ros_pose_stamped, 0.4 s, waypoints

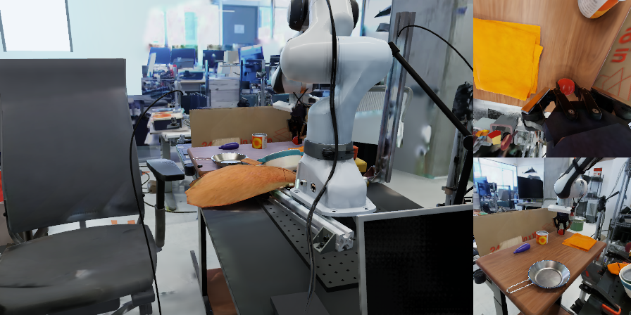R 684 -184 21, -1 0 -100, 96 29 -1, 37. Camera -837 414 414, 94 -20 -28, -21 -98 0
pose: {position: {x: 0.6842, y: -0.1842, z: 0.0214}, orientation: {x: -0.595, y: -0.803, z: 0.003, w: 0.002}}
gripper: {position: 0.0373}

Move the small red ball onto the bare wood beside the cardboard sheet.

pose: {position: {x: 0.6845, y: -0.1845, z: 0.0218}, orientation: {x: -0.595, y: -0.804, z: 0.002, w: -0.001}}
gripper: {position: 0.0070}
